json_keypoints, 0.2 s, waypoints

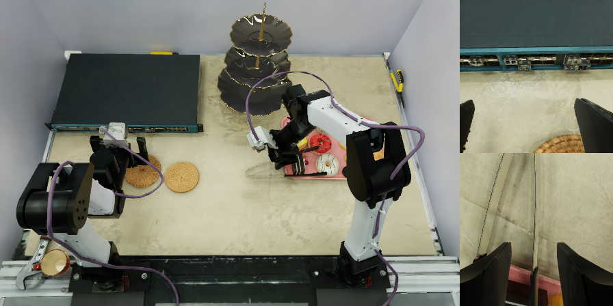R 314 -131 45, -20 52 -83, 94 34 -1, 40. L 370 299 54, 97 -2 -23, -2 -100 -3, 88. Camera -147 16 954, 47 -2 -88, -2 -100 1
{"right": {"points": [338.2, -193.8, 143.9, 286.0, -141.1, 44.8, 342.8, -120.7, 44.2]}, "left": {"points": [252.9, 301.2, 81.4, 368.4, 245.5, 51.7, 370.9, 353.2, 55.3]}}

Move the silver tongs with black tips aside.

{"right": {"points": [336.3, -194.7, 137.3, 288.8, -138.8, 38.9, 337.4, -122.3, 38.3]}, "left": {"points": [253.0, 301.2, 81.4, 368.4, 245.5, 51.8, 371.0, 353.2, 55.4]}}
